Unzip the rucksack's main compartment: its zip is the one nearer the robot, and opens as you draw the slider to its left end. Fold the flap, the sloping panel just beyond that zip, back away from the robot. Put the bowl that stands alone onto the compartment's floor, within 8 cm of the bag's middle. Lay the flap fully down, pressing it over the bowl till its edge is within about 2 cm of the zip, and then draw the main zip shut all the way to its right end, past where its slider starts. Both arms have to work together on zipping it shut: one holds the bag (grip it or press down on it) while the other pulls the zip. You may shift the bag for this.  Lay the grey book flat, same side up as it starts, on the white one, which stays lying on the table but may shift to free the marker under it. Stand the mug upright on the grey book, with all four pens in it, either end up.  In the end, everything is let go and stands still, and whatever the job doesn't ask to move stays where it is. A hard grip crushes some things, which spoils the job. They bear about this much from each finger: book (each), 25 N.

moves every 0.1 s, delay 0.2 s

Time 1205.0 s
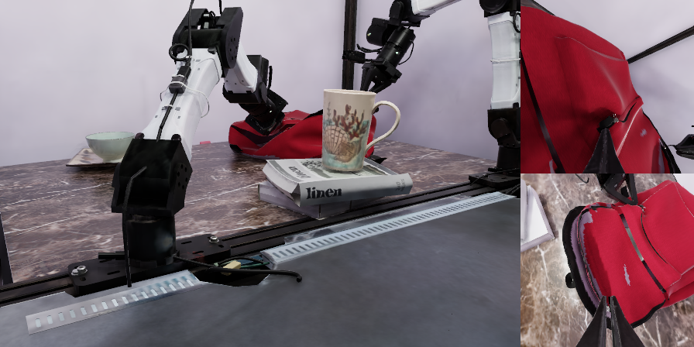C514 R564522551444582486475500597008 L509538556536540584560421512000

R498497500 L489509499497498502500
R498497500 L490509500497498502500
R498498500 L489509500497498502500
R498498500 L489509500497498502500
R498498500 L490509500497498502500
R499498500 L489509500497498502500
R499498501 L489509500497498502500
R499498501 L489509500497498502500
R499499501 L489509500497498502500
L489509500497497502500
L489509500497497502500
L489509500497497502500
L489509500497497502500
L489509500497497502500
L489509500497497502500
L494513499497497502500
L498516499497498502500
L497516499496497502500
L497516499496498502500
R500499501497500504493 L496516499496498502500
R501499501493499507493 L495516498496498502500
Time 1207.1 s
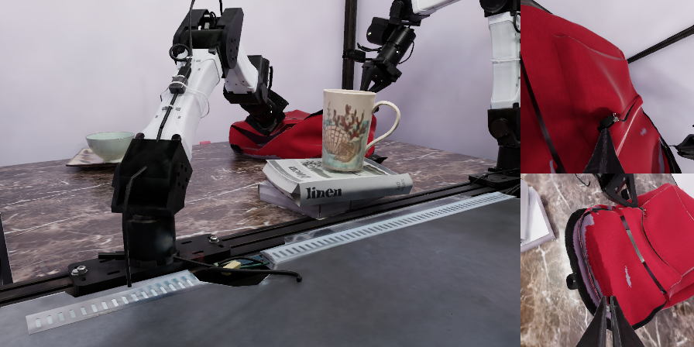C514 R563521551444582486474499597008 L510539556536540584560421512000

R504501504490500509493 L495515498496498502500
R507503508488502509493 L495516498496498502500
R508507513486503509493 L494517497495498502500
R508510516485503508493 L492518497495497502500
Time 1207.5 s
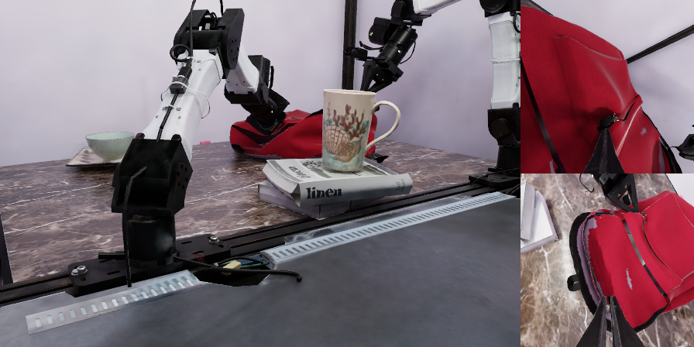C514 R564520551440578482472500596008 L511538556536539585560420511000

R508513520486505508493 L491519497494497502500
R508515522487506508493 L489519497494497502500
R508516521488507507492 L488518498494497502500
R508516520488507506492 L487518498494497502500
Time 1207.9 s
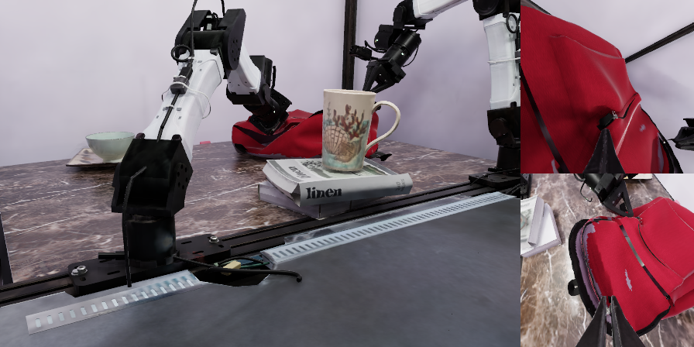C514 R566521555435573478473505596008 L512538556537538585559420510000

R507515517489506506492 L487518498494497502500
R505513513490505505492 L486517498494497502500
R505513511489505504492 L486516498494496502500
R505514510489506504492 L486516498494496503500
